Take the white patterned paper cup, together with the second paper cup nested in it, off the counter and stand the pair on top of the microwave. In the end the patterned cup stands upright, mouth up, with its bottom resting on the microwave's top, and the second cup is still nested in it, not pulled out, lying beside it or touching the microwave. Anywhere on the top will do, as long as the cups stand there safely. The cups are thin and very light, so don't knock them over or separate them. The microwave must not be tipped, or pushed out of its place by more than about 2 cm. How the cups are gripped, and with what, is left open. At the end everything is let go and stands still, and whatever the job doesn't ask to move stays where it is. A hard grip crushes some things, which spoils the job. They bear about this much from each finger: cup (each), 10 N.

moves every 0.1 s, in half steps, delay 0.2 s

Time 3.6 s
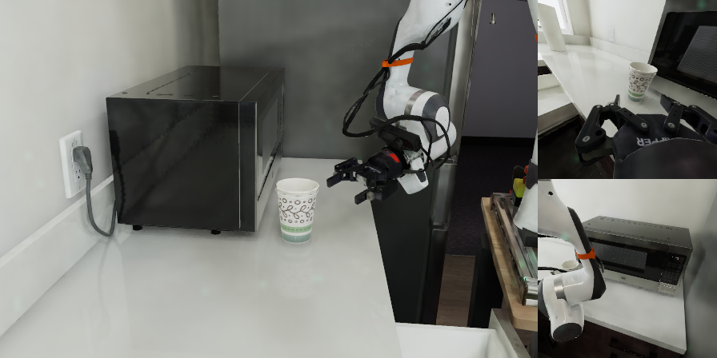C519 R535597503419527448444487582088e605462517

R480498490483516500500
R480500487483516500500
R482502487483516500500
R482504487484516498500
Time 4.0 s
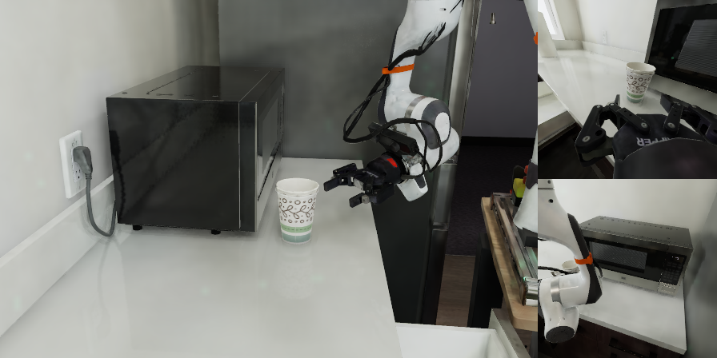C519 R533598502415524453450492586088e603464517

R488502489487512498500
R493498492488508499500
R495496496493504500500
R497494498493504500500
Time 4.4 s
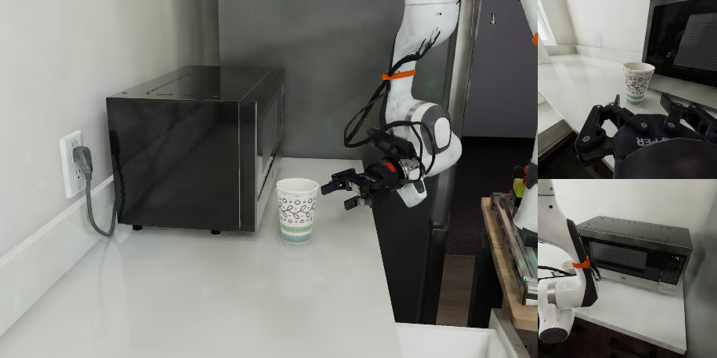C519 R531599501412522457455497589088e601465517

R496494499493504500500
R496494499494504501500
R497496498
R500498497
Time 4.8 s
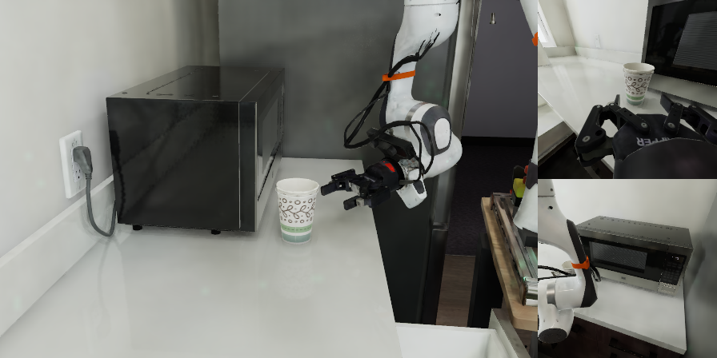C519 R530599501412522457456498590088e600466517

hold
hold
hold
hold
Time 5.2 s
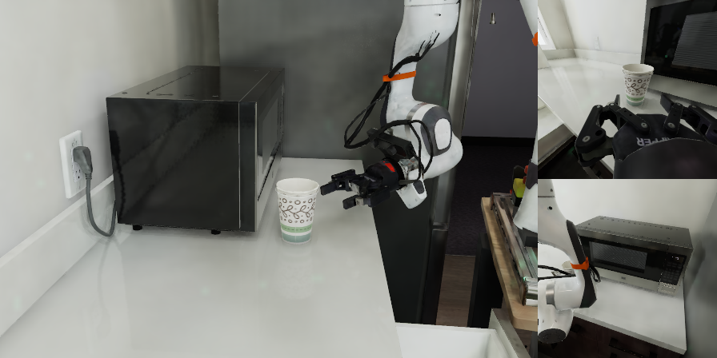C519 R530599500412520458457499590088e600466517

hold
R474506488
R447514478
R425522469
R433526473
R436528475501496496500
R443524483502498494500
